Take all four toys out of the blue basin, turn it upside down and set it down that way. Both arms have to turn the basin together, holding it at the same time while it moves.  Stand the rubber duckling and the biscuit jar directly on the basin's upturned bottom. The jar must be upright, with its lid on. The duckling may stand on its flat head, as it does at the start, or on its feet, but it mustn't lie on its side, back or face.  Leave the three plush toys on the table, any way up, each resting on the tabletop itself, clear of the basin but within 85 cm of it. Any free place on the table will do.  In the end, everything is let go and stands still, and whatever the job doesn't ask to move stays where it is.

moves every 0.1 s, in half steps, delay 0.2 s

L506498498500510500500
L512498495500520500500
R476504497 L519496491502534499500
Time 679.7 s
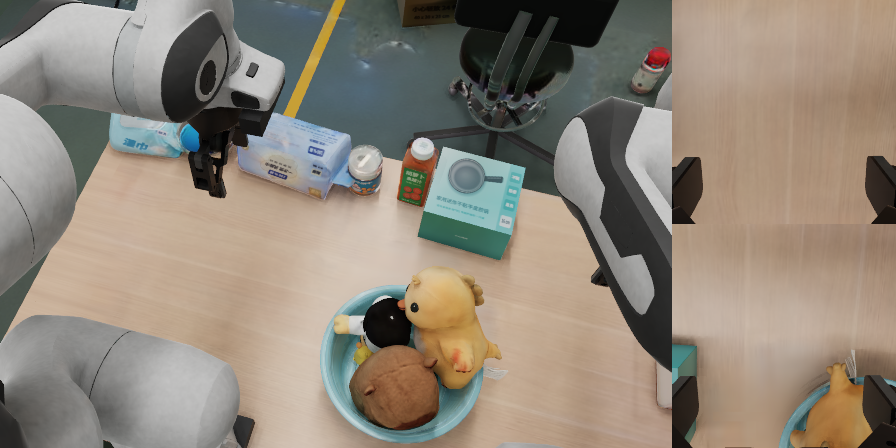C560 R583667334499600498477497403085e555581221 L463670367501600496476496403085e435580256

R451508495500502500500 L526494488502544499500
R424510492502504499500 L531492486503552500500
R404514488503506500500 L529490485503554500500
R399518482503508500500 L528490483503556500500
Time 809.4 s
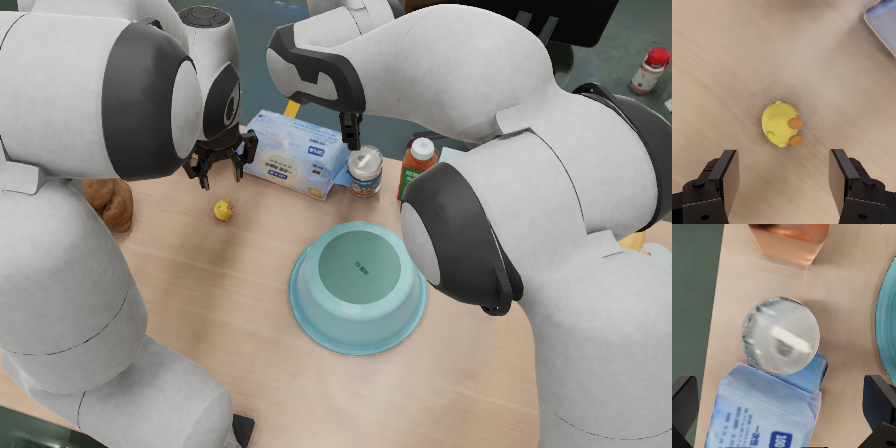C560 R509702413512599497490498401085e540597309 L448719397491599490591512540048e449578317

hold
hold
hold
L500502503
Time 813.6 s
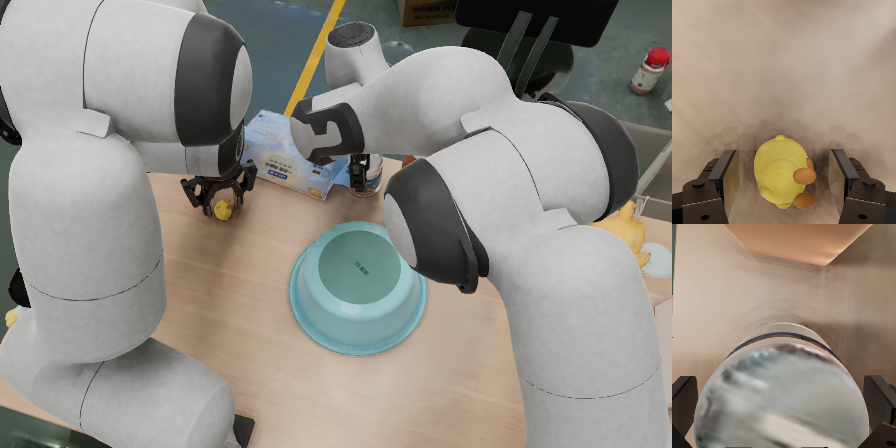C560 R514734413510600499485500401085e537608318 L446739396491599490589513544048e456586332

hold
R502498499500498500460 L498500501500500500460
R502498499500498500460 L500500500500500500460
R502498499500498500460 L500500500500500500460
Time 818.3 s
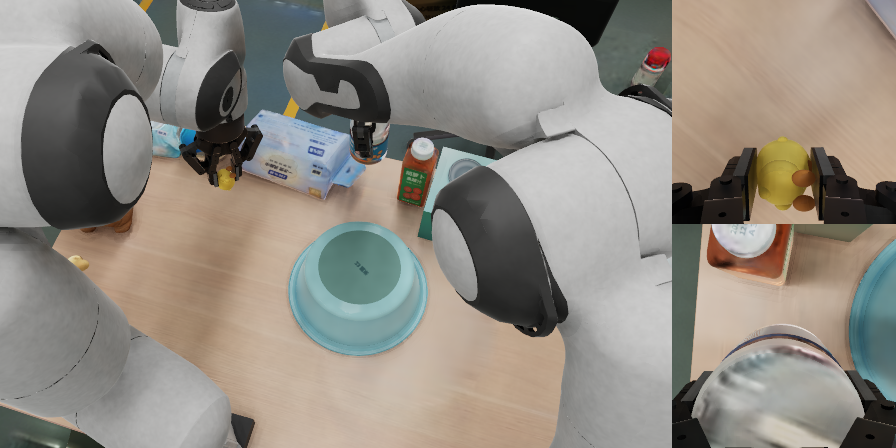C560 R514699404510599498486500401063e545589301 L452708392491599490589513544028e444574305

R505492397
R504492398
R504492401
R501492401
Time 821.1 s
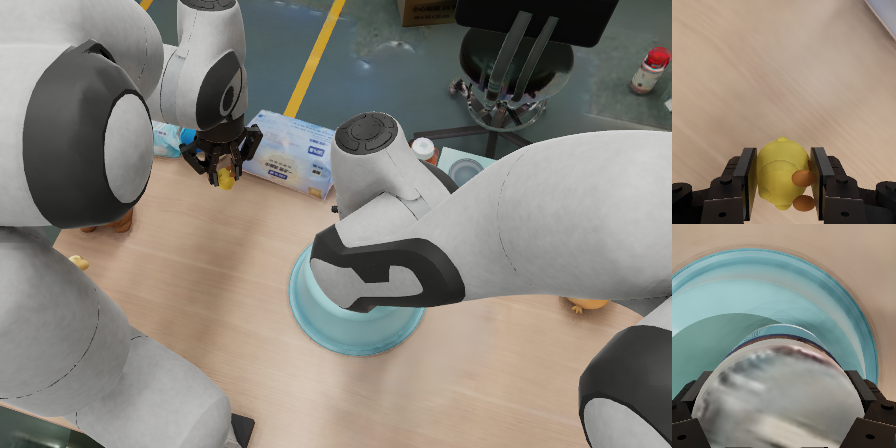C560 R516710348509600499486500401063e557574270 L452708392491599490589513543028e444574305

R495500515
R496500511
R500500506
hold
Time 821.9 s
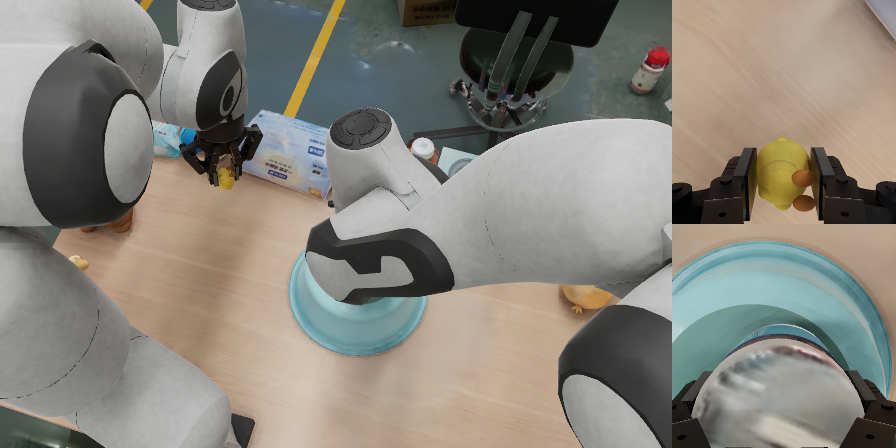C560 R515711350510600499486500401063e556575272 L452708392491599490589513543028e444574305

R502496496
R502496496
R500496497
R500496497
R500494497500500500522
R502494499500500500522
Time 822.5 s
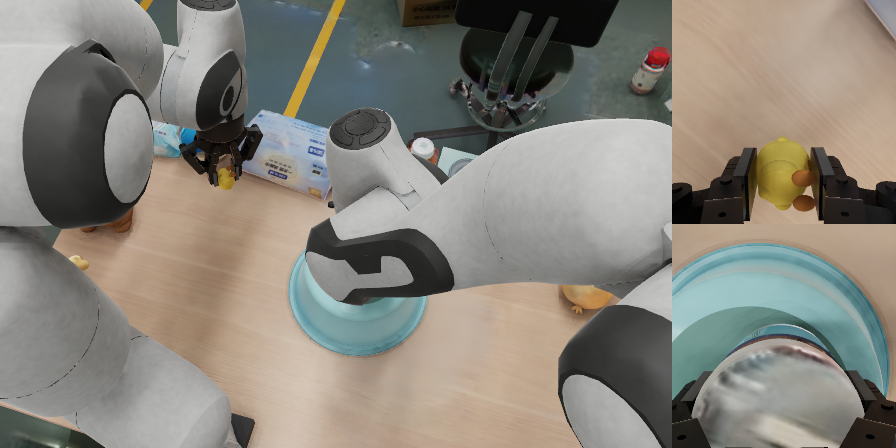C560 R515711350510599498486500401063e556575272 L452708392491599490589513544028e444574305

R502494499500500500522
R502496499500500500515
hold
hold
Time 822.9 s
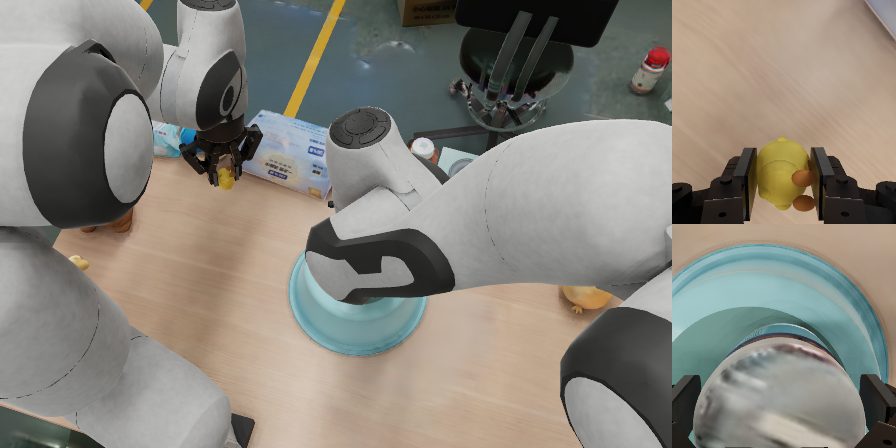C560 R515711350510599498486500401083e556575272 L452708392491599490589513544028e444574305

hold
R502504499
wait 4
R497474500
R494444500
R493438501
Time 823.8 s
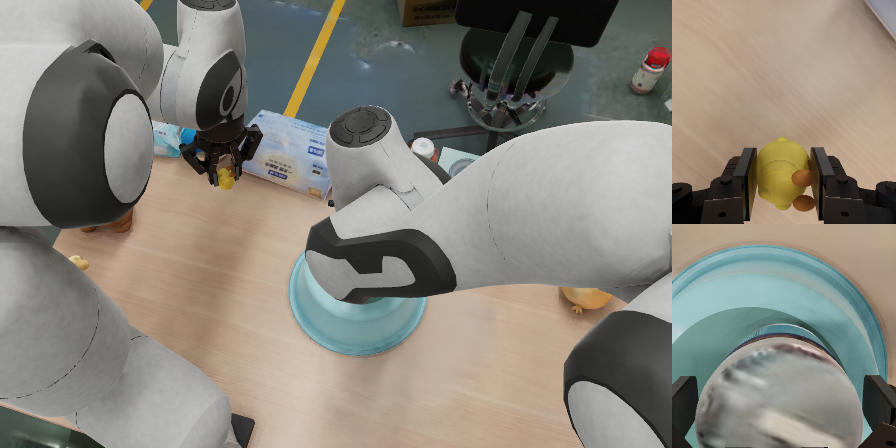C560 R515710350510599498486500401085e556574271 L452708392491599490589513544028e444574305

R494416502
R499404498
R502406496
R525420489
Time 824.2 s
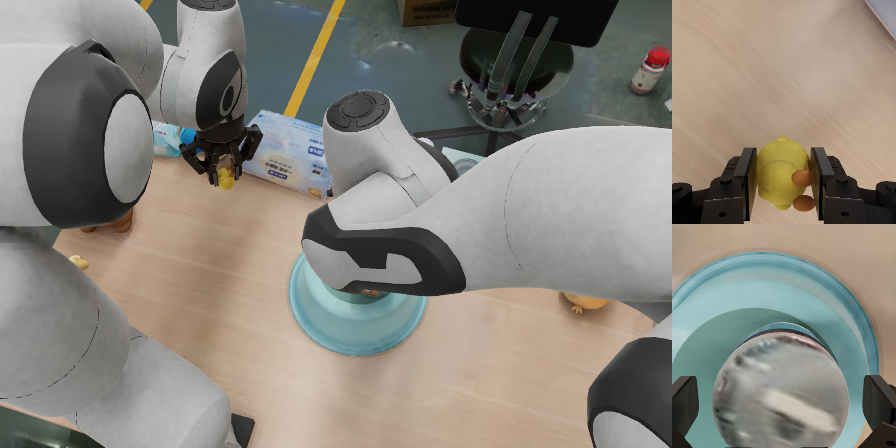C560 R516703350512599498485500401085e559574267 L452708392491599490589513544028e444574305

R548438482
R572458476
R588472470500498506500
R597478465500496506500 L524500487498496501490
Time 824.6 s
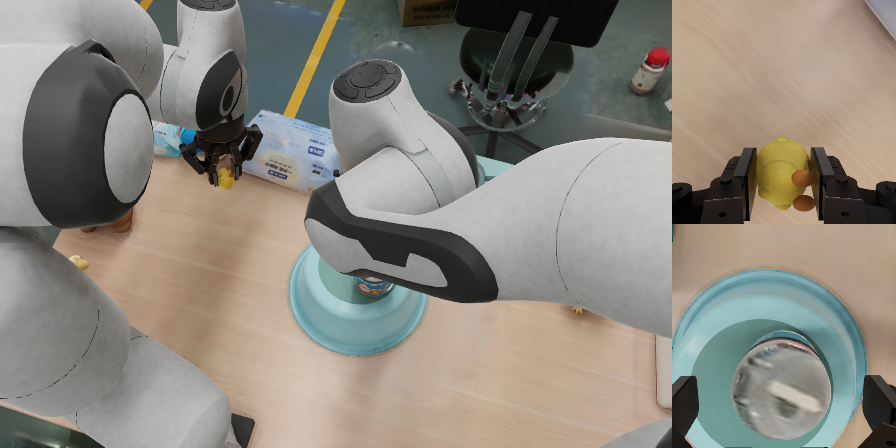C560 R519691349512599498484500401085e564573258 L452708392491599490589513544028e444574305

R599480461500496506500 L544498475497492503490
R596478461501496504500 L566496463494486505490
R595476462501496504500 L582494454494482505490
R592476462502494506500 L588492449494480505490
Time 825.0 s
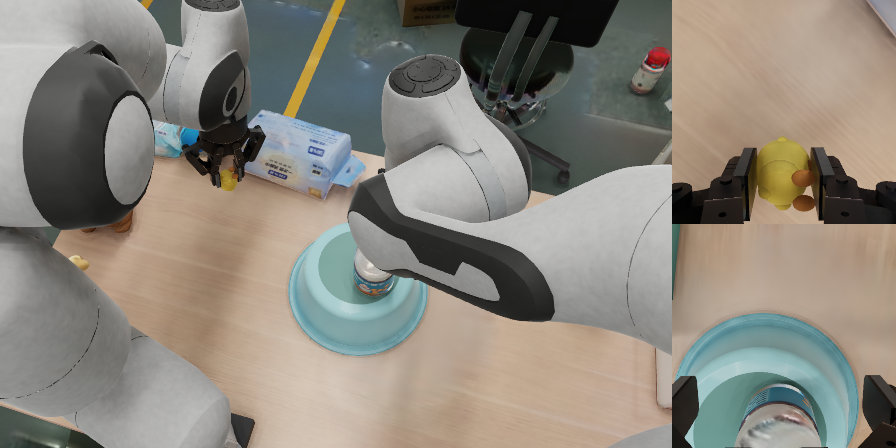C560 R533688346512599497483499401085e569573249 L455709391490599489589514544028e444574305

R592476462502494506500 L588488449495480504490
R592476462502494506500 L584486447495478504490
R592476462504494505500 L583484449495478504490
R590478463504494505500 L580482449495478504490
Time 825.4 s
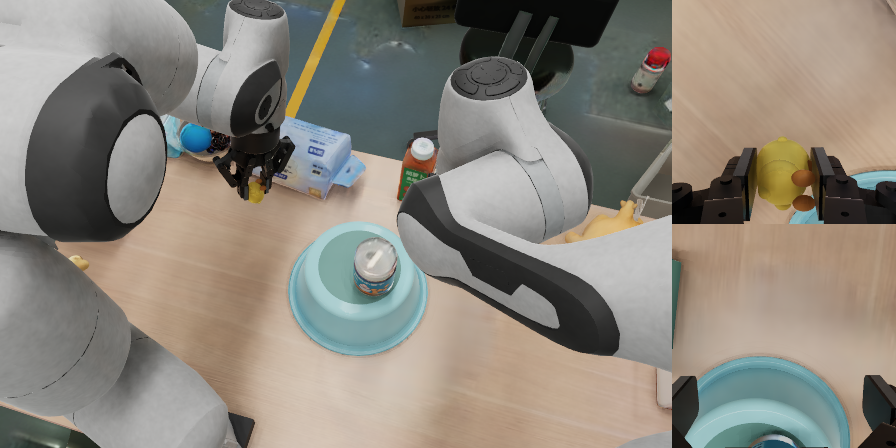C560 R547685342512599497483499401085e574575239 L467709385488598484585518549028e447574305

R590478463502496506500 L581480450495478504490
R590480463502496506500 L581480450495478504490
R589480465502494506500 L581480450495478504490
R586480467502494506500 L580480449495478504490
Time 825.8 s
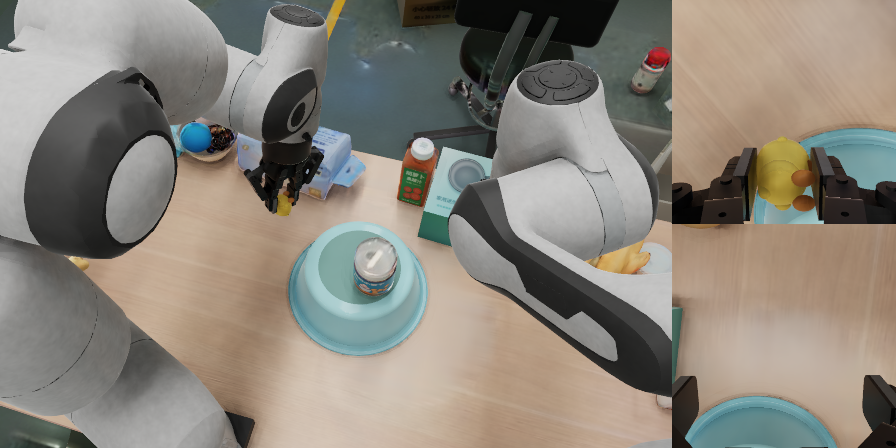C560 R561682337512599497483499401085e577578229 L479709378487597480581522555028e449574304

R582480466502494506500 L580482449495478504490
R553488475502494506500 L578486450494478505490
R527494482504494505500 L577490451495478507490
R506500489503494503500 L555494465497482505490
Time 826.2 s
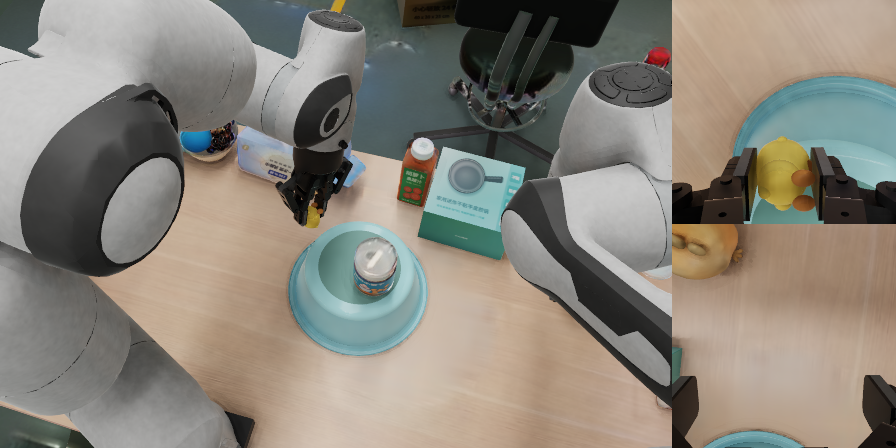C560 R575679334512599497483499401085e577582221 L491707371487596476576525560028e451574303

R496502493503494503500 L544510472498486504490
R496504495501494504500e515508490 L536524477498488504490
R496502495501494504500e516508491 L528528481498490504490
R496502495501494504500 L525536486500490503490
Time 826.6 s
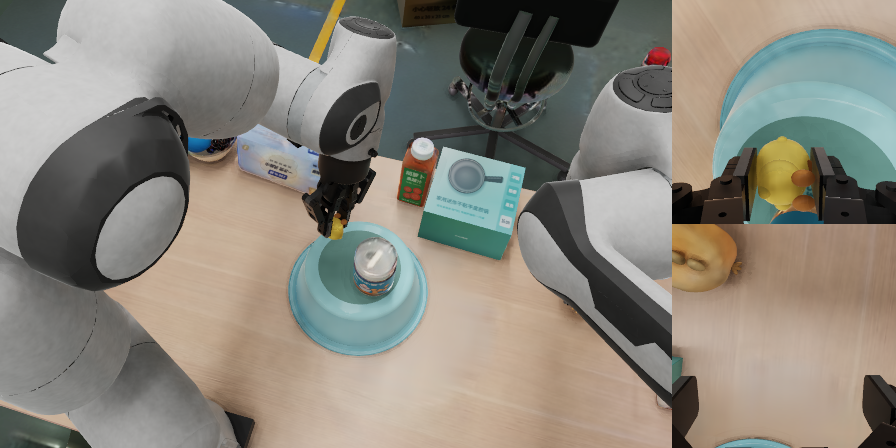C560 R577678332511599497483499401085e577583218 L499706365487596474572527564028e452574303

R495500497 L522538492501492502490
R494498500 L519536494501492502490
R496498501 L514530495501492502490
L513526497503492500490
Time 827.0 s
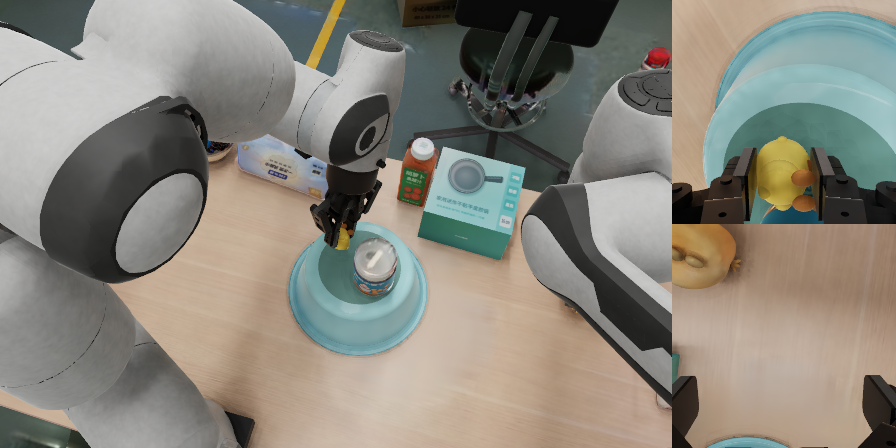C560 R577678332510599498485499401085e578584217 L501710363487595472571529564028e455575305

L511524498503492500490
L511524498503494500490
L509526498503494500490
L510522496503494500490
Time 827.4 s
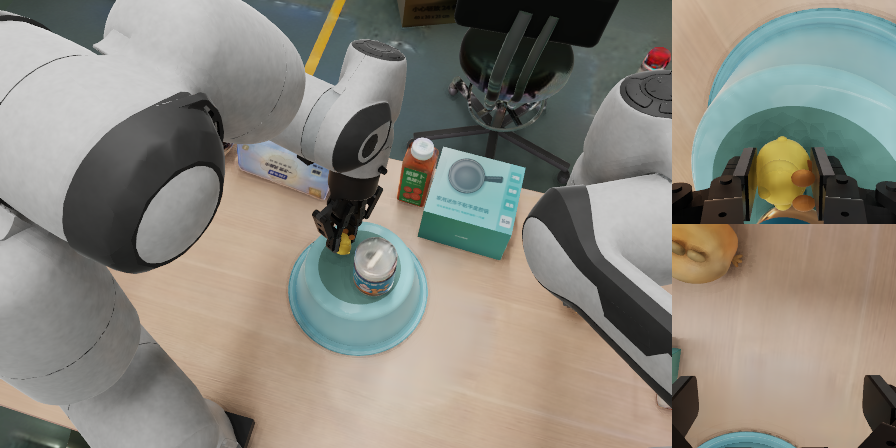C560 R577678332509600499486500401085e579584217 L502714363486595472571529564028e458576307

L510518496503494500490
L510512496503494500490
L510508496503494500490
L509506498503494500490
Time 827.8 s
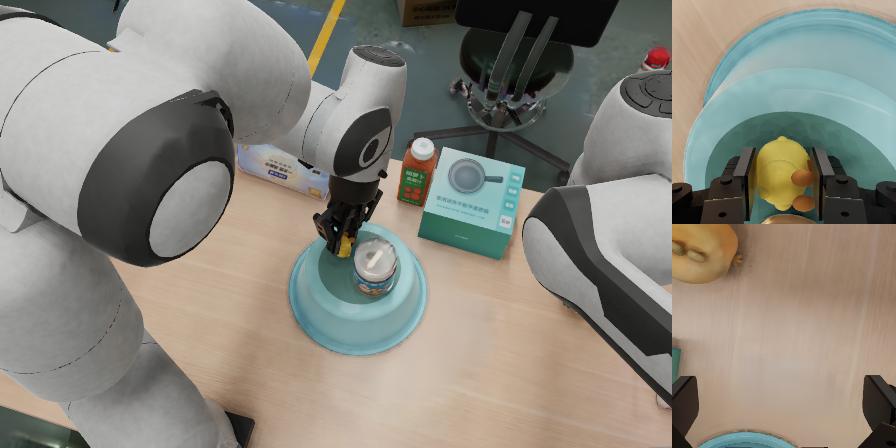C560 R577678332509600499486500401085e579584217 L502716363486595472571529564028e459576308

L509506498503494500490
L507506496503494500490
L505504496
L500504497
